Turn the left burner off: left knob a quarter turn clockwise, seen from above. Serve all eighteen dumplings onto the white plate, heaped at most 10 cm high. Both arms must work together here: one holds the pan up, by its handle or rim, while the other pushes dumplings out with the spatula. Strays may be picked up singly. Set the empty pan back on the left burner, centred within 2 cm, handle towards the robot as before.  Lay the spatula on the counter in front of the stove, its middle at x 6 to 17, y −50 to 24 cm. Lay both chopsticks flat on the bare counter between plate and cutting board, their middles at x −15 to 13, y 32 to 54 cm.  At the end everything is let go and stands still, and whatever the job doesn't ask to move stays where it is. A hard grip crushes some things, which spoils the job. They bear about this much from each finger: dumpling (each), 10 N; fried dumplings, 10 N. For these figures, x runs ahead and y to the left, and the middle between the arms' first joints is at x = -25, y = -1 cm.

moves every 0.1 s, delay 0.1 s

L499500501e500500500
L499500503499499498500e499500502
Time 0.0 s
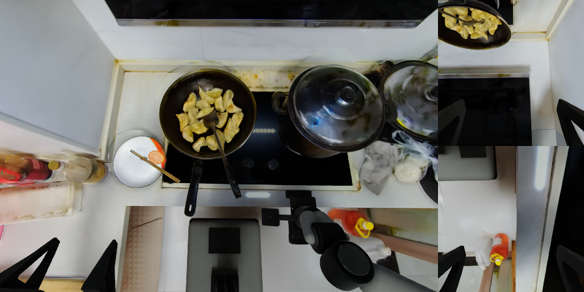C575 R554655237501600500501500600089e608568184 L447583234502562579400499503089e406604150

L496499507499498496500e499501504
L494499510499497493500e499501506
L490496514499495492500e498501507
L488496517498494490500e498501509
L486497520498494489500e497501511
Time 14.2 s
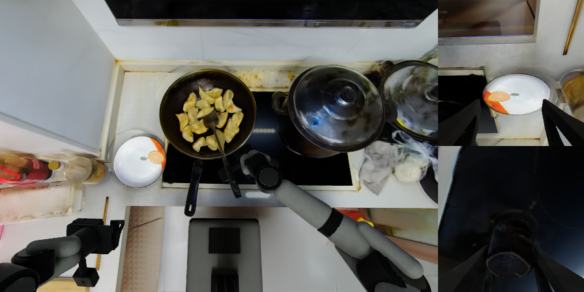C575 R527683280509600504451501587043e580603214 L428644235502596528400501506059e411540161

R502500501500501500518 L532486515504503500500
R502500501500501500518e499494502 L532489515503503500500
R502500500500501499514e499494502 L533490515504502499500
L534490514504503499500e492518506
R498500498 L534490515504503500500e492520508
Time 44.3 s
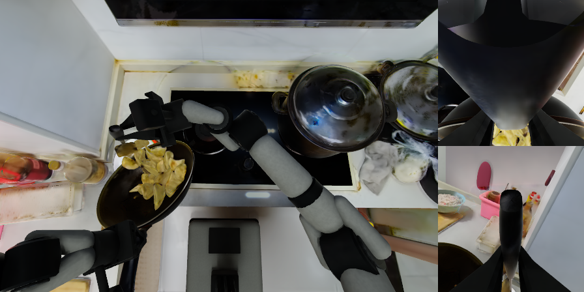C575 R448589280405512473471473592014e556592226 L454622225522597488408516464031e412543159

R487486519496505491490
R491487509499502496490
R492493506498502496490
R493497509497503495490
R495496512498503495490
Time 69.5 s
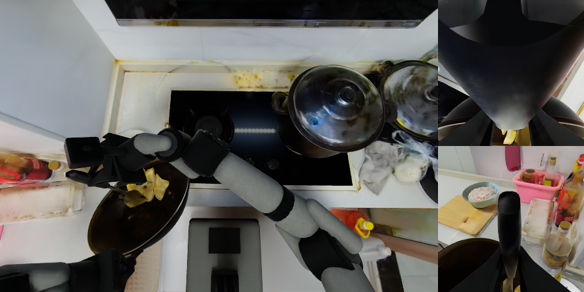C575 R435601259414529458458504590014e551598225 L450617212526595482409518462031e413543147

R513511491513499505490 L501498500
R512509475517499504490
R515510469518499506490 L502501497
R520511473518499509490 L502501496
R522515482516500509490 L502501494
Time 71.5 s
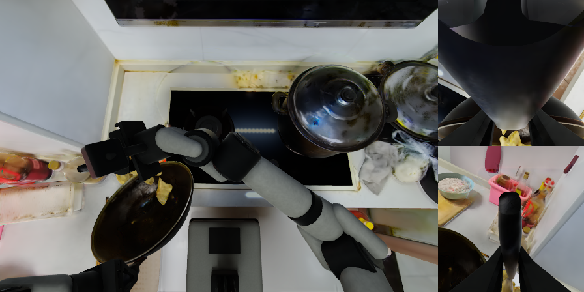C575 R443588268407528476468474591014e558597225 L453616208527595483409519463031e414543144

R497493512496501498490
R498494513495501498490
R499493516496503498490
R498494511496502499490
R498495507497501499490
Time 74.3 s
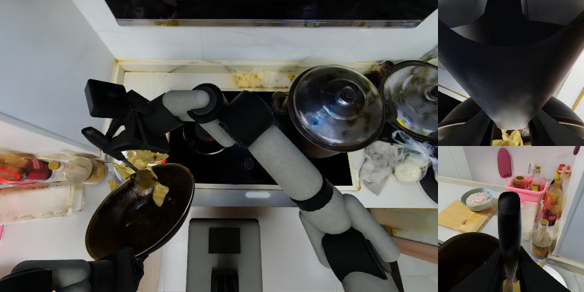C575 R450583269414529458459509591014e555588228 L457614212514595474408503461031e413542151

R507523491490493496490 L503497503497501505490
R501534497490494496490 L500498501499501504490
R498534498492496497490
R496525494496496499490 L498499500
R490519499500497499490 L497499500
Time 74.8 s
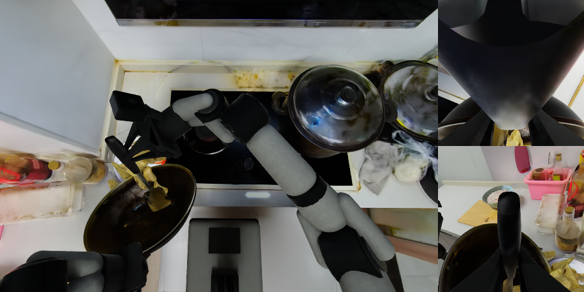C575 R452594267419526448452523585014e552589228 L458613213511595472408499461031e413542154

R483518503502497499490 L497499500
R479517500505495499490
R479513495508494500490
R481509484512494500490 L500500500
R484507477514494501490e504499499
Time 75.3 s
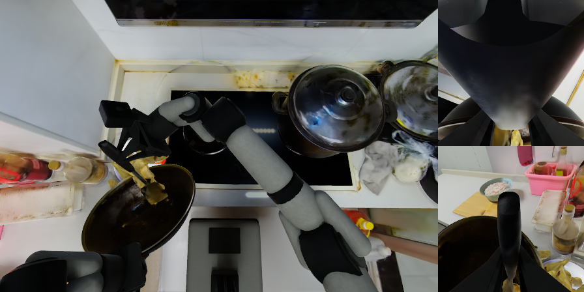C575 R444601267423532445447515583014e547589228 L458613213510595472408498462031e413542154

R493505470517496503490e520505498 L501500499
R503504468518498504490 L501500498
R507504482511500503490 L501500498
R510510486509501504490 L501501497
R512511482512501507490 L501501495
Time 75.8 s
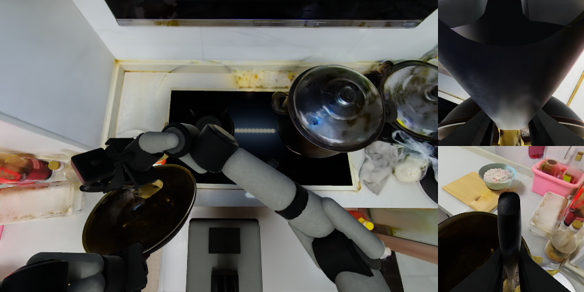C575 R442600254423541451442490581014e555592226 L459612212510596472407498462031e413542154

R516509485512499510490 L502501493
R518508498509500511490 L502502492
R511506507507502508490 L502502493
R503502509507503505490 L502502493
R497496512507502503490 L502501495
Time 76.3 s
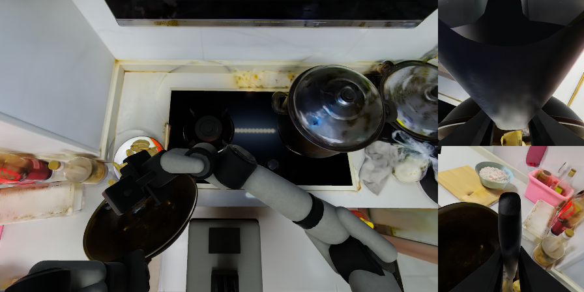C575 R447602249419537455444469577014e563597223 L460613209509595472408498462031e413542152

R494492515505501502490 L502500496
R496480512502502501490 L501501497
R499469506 L501501498
R500476501 L500502498
R497482511496504500490 L500502498
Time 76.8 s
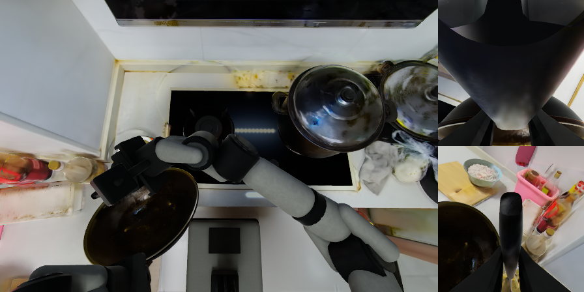C575 R446592255416538460447463576014e561594225 L460612209509596472407498462031e413542151

R494486523491509500490 L500502498
R496488523493508500490
R495488523493509500490
R494491525491509500490
R495490527492510501490 Le504497501
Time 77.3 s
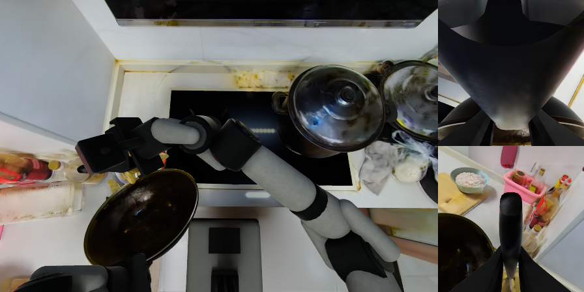C575 R444587266412533467458476587014e557591227 L460613208510595472408498462031e413542151

R496494515496506500490 Le505497501
R497496511496504500490 L500497504
R497495513496505500490 L502495504
R499496515496505500490
R499497511497504501490 L500503497
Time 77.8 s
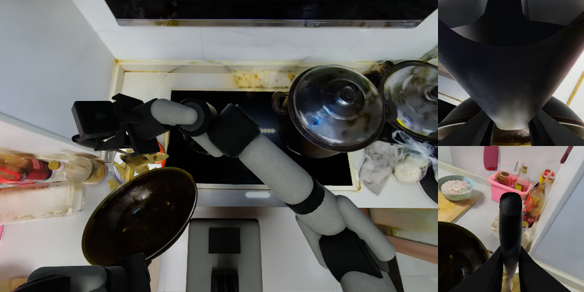C575 R443585274409532473467483593014e554589228 L460613208509596472408497462031e414541150

R498497508497503501490
R498498507497503500490 L499499502
R499498507498503500490
R499497506498503501490
R499497506498502501490
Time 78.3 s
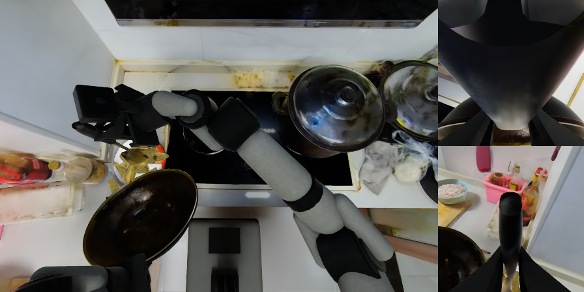C575 R443584278408530476471486595014e552588228 L460613208509595472408497462031e414541150

R499498506498502500490
R499499504
R499498501
hold
hold
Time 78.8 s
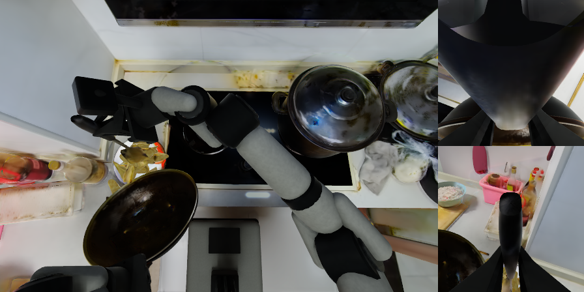C575 R442583279408530477472487595014e552587228 L460613208509595472408497462031e414541150

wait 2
R508495507502503501490 L501498499
R516491513505505501490 L501496498
R526487517508506500490 L502493496
R532487519509507498490 L501492496
R531486517509507498490 L500492496
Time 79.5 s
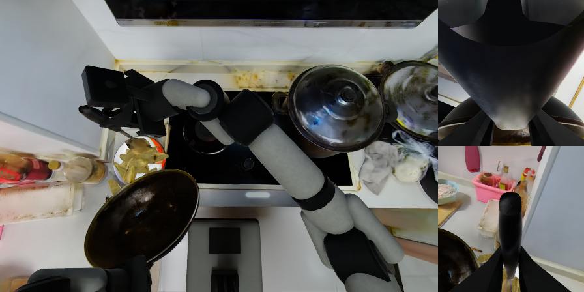C575 R450579284406531485478480596014e557585227 L461611207510595471408499462031e415541149

R533488509506508494490 L500492497
R536492502502508490490 L501491496
R534492499501507491490 L501492496
R534492497501507490490 L501492497
R535494493499507488490 L500492498
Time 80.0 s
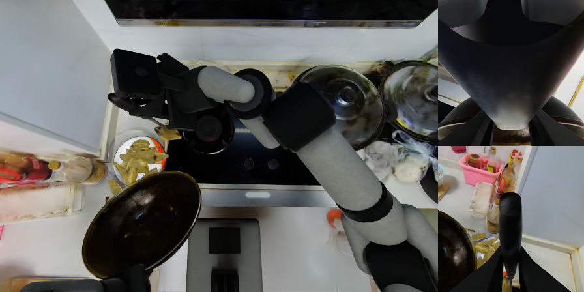C575 R466574285410544497486479597014e569578225 L463607205510595472407499463031e415541147

R535494493499507489490 L500493498
R536494493499507489490 L501495500502501501490
R538497492498507487490 L501497503504502501490
R535496492498506488490 L501498504504502501490
R534500490498504488490 L502500508507504502490
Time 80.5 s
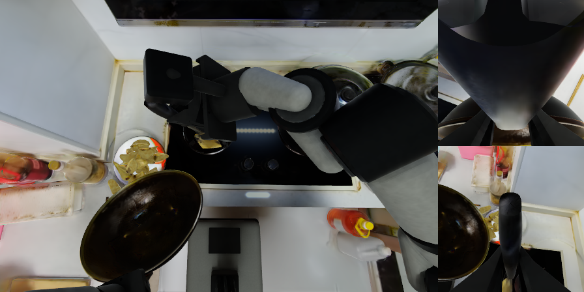C575 R483571281421561505494484599014e580568219 L463605206509596474407499464031e415541146

R535506489496503486490 L504503512509506502490
R531508492497504488490 L504502512508506502490
R528514491497502488490 L504503512508506501490
R530521489495500486490 L503506514509506501490
R529521491495500487490 L502505514509505501490
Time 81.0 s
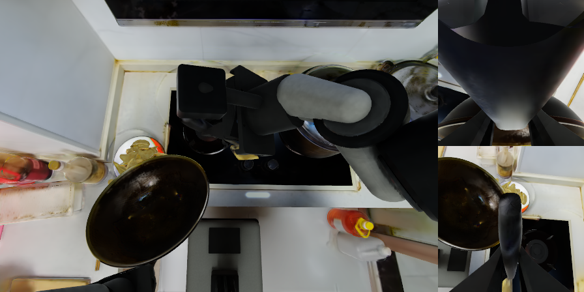C575 R496575274435576501494493600014e586559213 L465607212507599487404503473031e416540148

R527520493496500488490 L502504513508505502490
R526525491496498487490 L502505515509506502490e504495506
R526528490495498487490 L502505517509506502490e504494507
R526527490495498488490 L503505518509506502490
R527526490495497487490 L500505521510505502490
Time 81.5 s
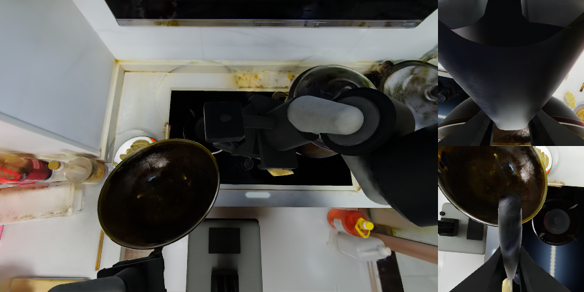C575 R508586270451587493491503600014e589555208 L468610217505600499401504484031e416538152

R525526490495497488490 L500506520509505502490
R526526490495498488490 L502508521509504501490
R528527490495497487490 L503509524509504501490
R527526490495497487490e499486490 L504509525509503501490
R526525490495497488490e497485491 L505511527509503502490
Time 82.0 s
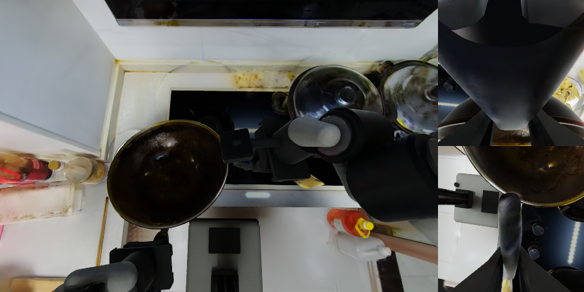C575 R519600263472594481486516598014e589552205 L469615226504599512400505494031e417537158

R527523491495498488490 L506513530509503502490
R526523491495498488490 L506512530508503501490
R527526491495498487490 L507513532508502501490
R527528489494497487490e493490496 L508514534509502501490
R525526490495497488490e491488496 L507514535509502501490
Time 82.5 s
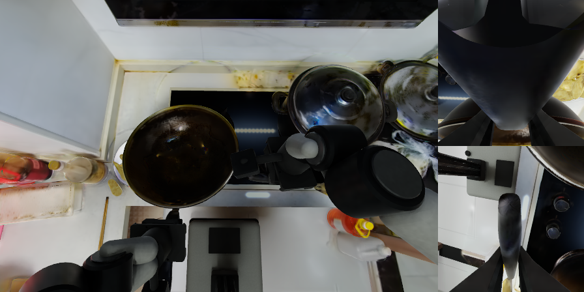C575 R532613258493595470487529595014e588548203 L473624237504598521400503502031e418538170

R520525492496498489490 L508513535509503500490
R517526494497497489490 L509514537509503500490
R519529493496497489490 L509513536509502501490
R518533491495498490490e488499506 L510512537510502501490
R516534493496499491490e485500508 L510512538510503500490
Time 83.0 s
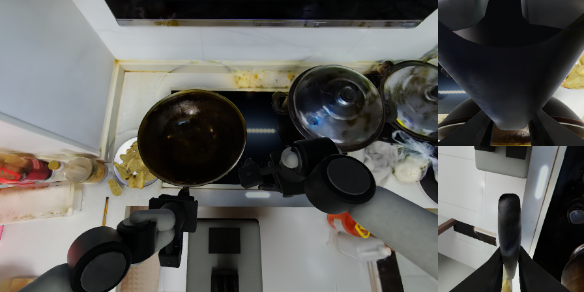C575 R541627254511592463490538592014e584548205 L477633250504596529400502508031e420542183

R513532494497499491490 L511511538510503500490
R509531497497499492490 L510511536510502500490
R510536497497499492490 L510511535509502500490e502518523
R512541494496499492490e485514514 L510511536509502500490e502519522
R511541493497499492490e483513514 L507510529508501500490
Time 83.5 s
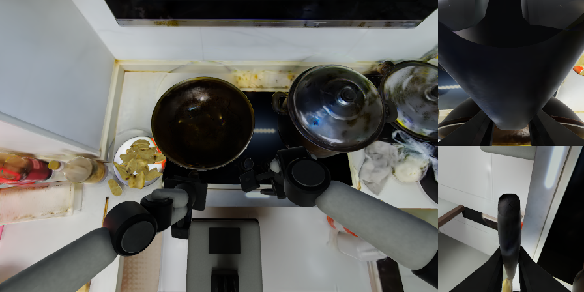C575 R546643252524588458494544590014e578552210 L482642263506593537401501515031e422548194

R508537495498499492490 L504511521507500500490
R506537496497499493490 L504510518506500499490
R509539495497500492490 L503509516506499499490
R512541493497500492490 L502507513506499499490
R510539493497499492490 L501506511505500499490
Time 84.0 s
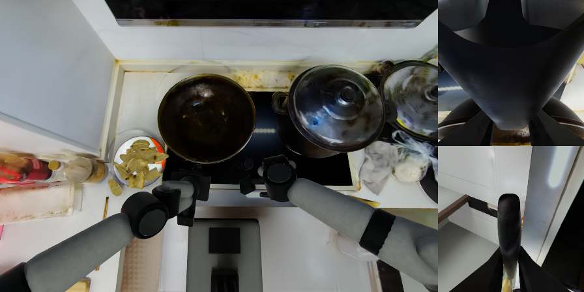C575 R550661250534582455500548588014e570561217 L483649267506591540401500515031e423554200

R509538495498499493490e482524511 L501507509504500500490
R508539496498499494490e482525510 L501508506
R505530496498499496490 L501507504
R502530496 L500506502
R504533497 L499505501
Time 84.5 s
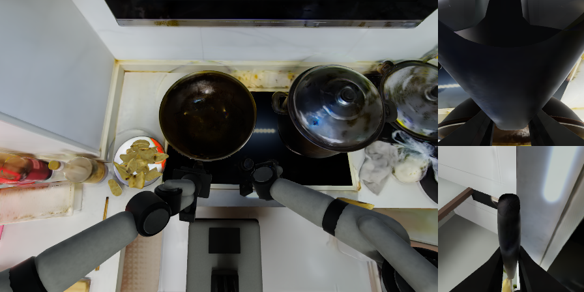C575 R552676249540578453503550586014e564573221 L483651269507590543401500516031e424555201

R505531498 L499504501497499501490
R502527496 L499503500494499501490
R501519498 L499503499493499501525
R502513499 L499505497493500501525
R503506499499499499527 L499506496495500502523
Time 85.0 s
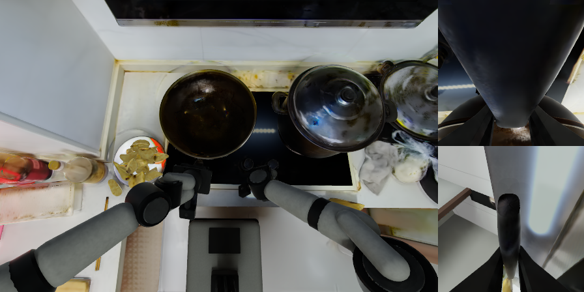C575 R552687248541578452504551586014e562580222 L483650270507593536401501515050e425555203

R503503500500499499527 L499506496498500502505
R503501499500499499523 L498507494
R502500498499499499505e496497500 L497507495
R503500499e496496500 L496493491497499501500
R502499500 L496477487495499501500
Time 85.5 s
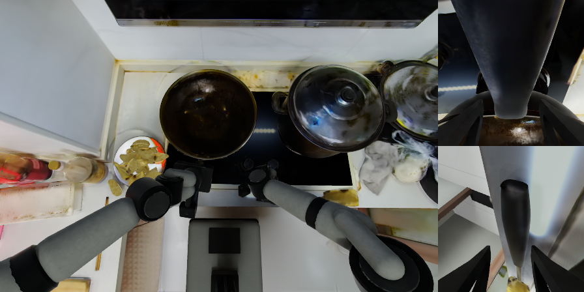C575 R552687248541577452504551586039e561581223 L483649270506594534401501515054e426554202

R503500500 L497479491497500501500
R503498499 L497477491500496501500
R503495499 L498478480499492501500
R503495499 L498482483499494501500
R502489500 L497482485502489501500
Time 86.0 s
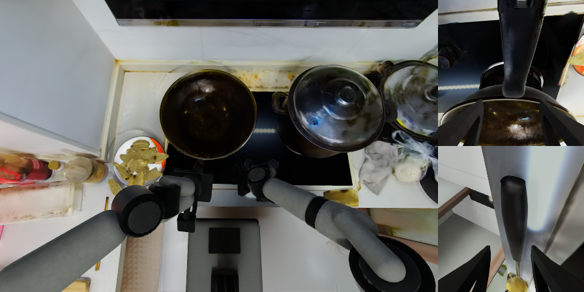C575 R551685250542578453503550586039e560578223 L484636263504595531400500510054e424547196

R501482500 L497483475502482501500e489491475
R502471499 L500479469503480500500e488490472
R505465497 L498479474503480500500
R508463493 L496481481503482501500
R511464491 L497486483502484501500
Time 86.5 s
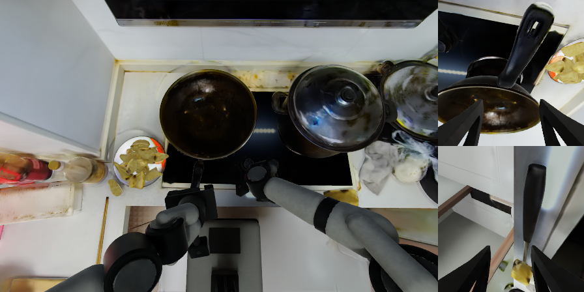C575 R549671249541578453501551586039e561568221 L484626251492593535402500478054e421542186

R511468490e505467490 L498488486502487501500
R510480493e501477493 L497493491501492500500
R507483496 L497499496500496500500
R505485494 L497502498e504494498
R506485493 L498502498e506493498
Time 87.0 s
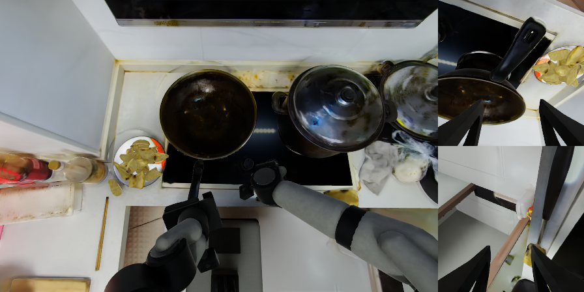C575 R550659246542578453502550586039e563557218 L483623247487593535406500467054e421540182

R508487495
R507490494
R507493494
R506495495e497490496
R506495495e496490496
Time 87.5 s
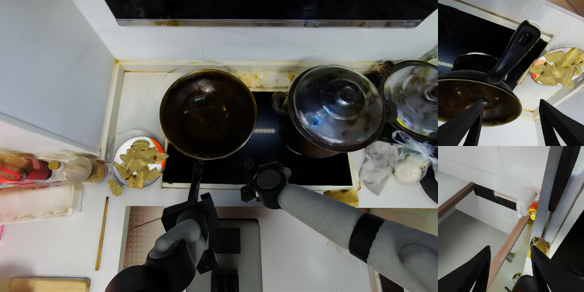C575 R551654244541578452503551586039e564552216 L483623247487593535406500466054e422538182

R505495498 Le506493498
R502496499 Le506493498
R502497497 L499499501
R503498496
R503499497
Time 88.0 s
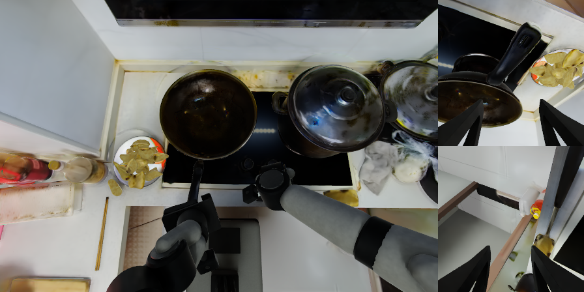C575 R552651244542578453503551586039e563549215 L483624247487593535406499467054e423537181

R504501498
R504501498
R504501498
R503501498
R502501498
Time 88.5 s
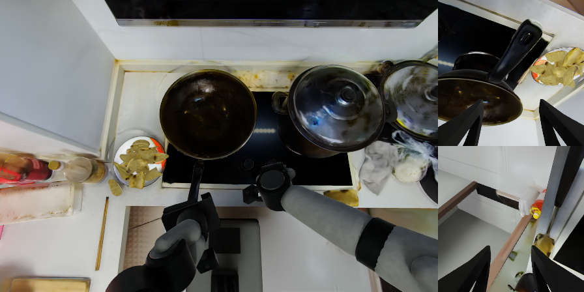C575 R552651244542578453503551586039e563549214 L483623247487593536406500467054e423537181

R501501499
hold
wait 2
L491505500501500500495
L482509500501499499495
L471513500502498499500
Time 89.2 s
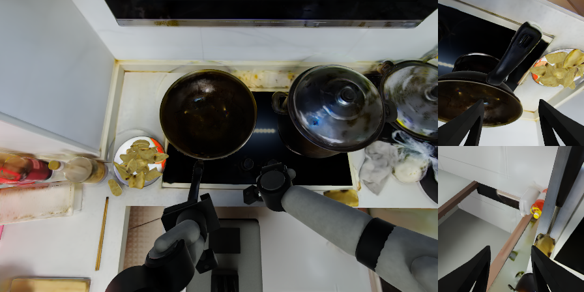C575 R552651244542577453503551586039e563549214 L481625247488593536406501466049e422537179

L467514501502498499500
L466516499501497499500
L466516500502497498500
L466517498502498498500
L466517498501498499500
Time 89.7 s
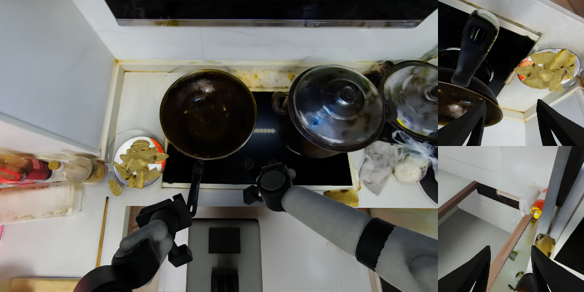C575 R552651244542577453503551586039e563549214 L465633247489591539407505463049e418540172

L467516499502498499500
L467517499502498498500
L467518497
L466517498501498499500
L466518497501498499500
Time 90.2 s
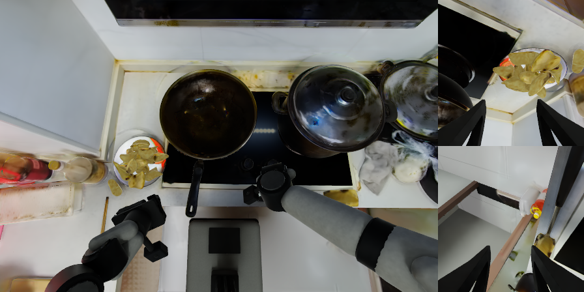C575 R552651244542577453503551586039e563549214 L449640248490590542409509460049e415542166

L467519496501497499500
L467518497501498499500
L467518497502498498500
L466518497501497499500e493510495
L467519495501497499500e492511497
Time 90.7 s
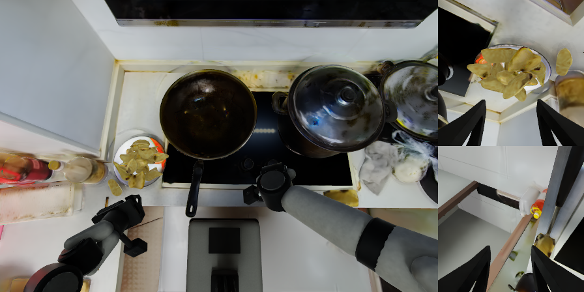C575 R552651244542577453503551586039e563549214 L432649247491589544411512457049e413545164

L466520495501498498500
L465519495501498498500
L466519496501498499500
L468519497501498499500
L468518497501498499500
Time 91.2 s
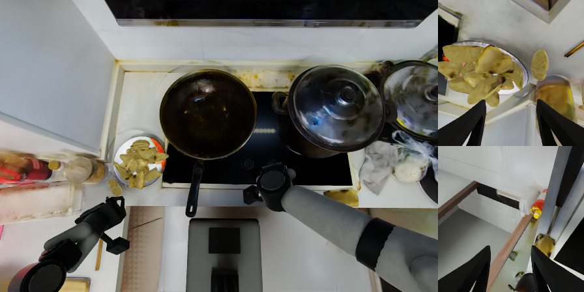C575 R552651244542577453503551586039e563549214 L416658246492588546413517454049e411549166

L470520500501498499500
L474521504
L478521504501499499500
L490513501
L496513504
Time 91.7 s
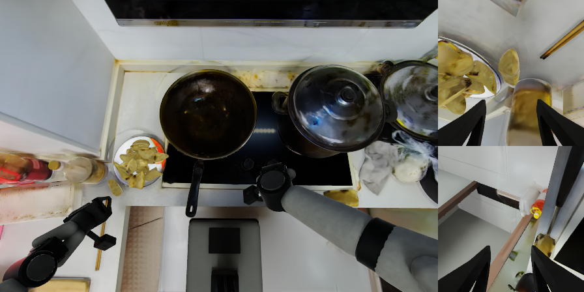C575 R552651244542577453503551586039e563549214 L403666246492588547414518452049e410554172

L498514508
L500516508
L499513505
L499510504
L499508505
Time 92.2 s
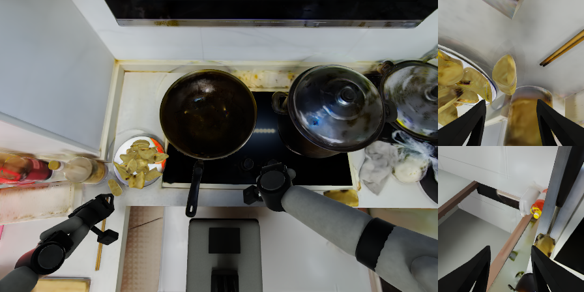C575 R552651244542577453503551586039e563549214 L402672249493588547414519452049e410557177

L500507503
L500507503
L500506504
L499506504
L499505503
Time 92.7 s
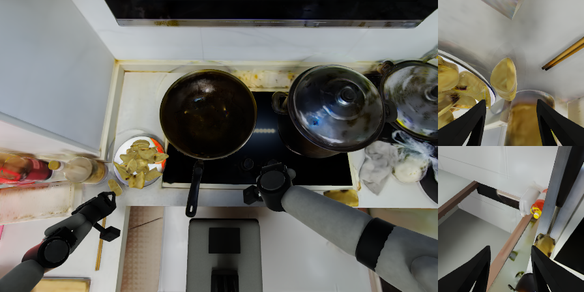C575 R552651244542577453503551586039e563549214 L402675251493588547414519453049e410560180

L500503501
hold
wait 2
L501505503499502500500
L501509504497504500500
L503515506494507500500
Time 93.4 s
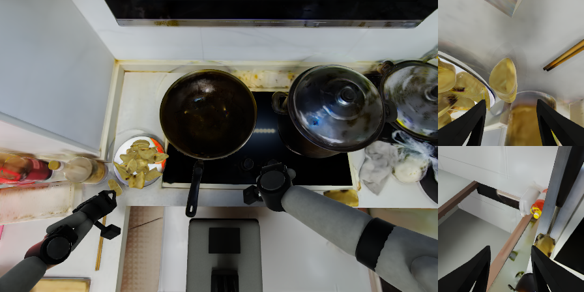C575 R552651244542577453503551586039e563549214 L401677253493588547413518453049e410562183

L505520506491509499500
L505520506494507499500
L504517504497504499500
L502515501
L501514502
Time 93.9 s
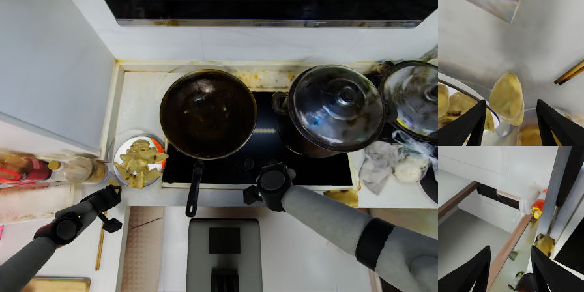C575 R552651244542577453503551586039e563549214 L402684256498591541410516459049e412568190

L501512502
L502512502
L501508500
L501503500
L500501499499501501495
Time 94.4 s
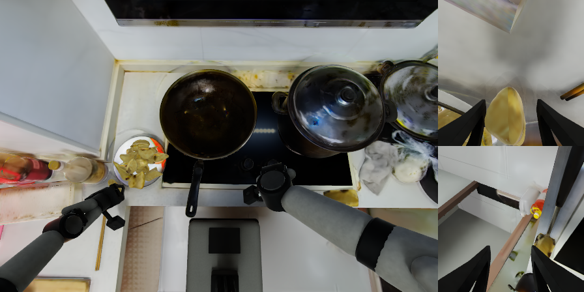C575 R552651244542577453503551586039e563549214 L403688257498592540410516459049e413571192

L499500499500501501495
L499500500500500501495
hold
hold
hold
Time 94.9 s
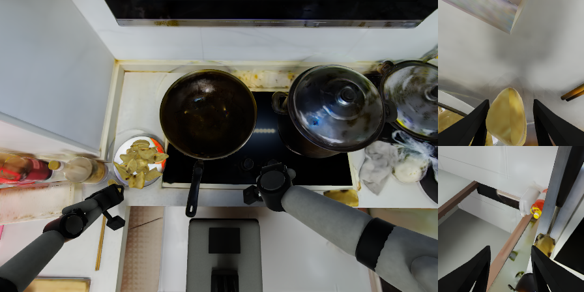C575 R552651244542577453503551586039e563549214 L403688257498592540410516460042e413571192

hold
hold
L500500499500500500495
L500500499500500500495
hold
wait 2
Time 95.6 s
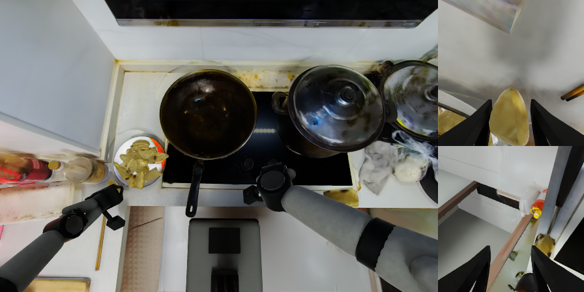C575 R552651244542577453503551586039e563549214 L403688257498592540410516460037e413571192

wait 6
L500500500500500500495
L500500500500500500495
L500500500500500500495
hold
hold
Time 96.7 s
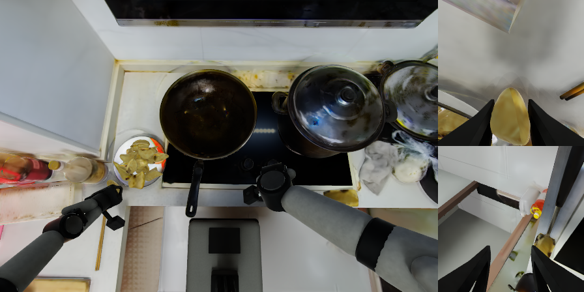C575 R552651244542577453503551586039e563549214 L403688257498592540410516460031e413571192

hold
L500500500500500500495
L500500500500500500495
L500500500500500500495
L500500500500500500495
L500500500500500500495
